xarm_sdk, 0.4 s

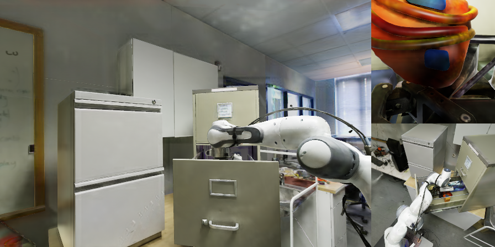R 663 -139 226, -5 4 -100, -61 79 6, 88. Camera 36 510 545, 82 -58 2, -58 -82 -2
arm.set_servo_cartesian([662.9, -139.4, 225.6, 176.4, -0.6, -142.6])
arm.set_gripper_position(850)

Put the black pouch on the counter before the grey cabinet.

arm.set_servo_cartesian([659.1, -138.2, 207.2, 176.6, -0.5, -142.9])
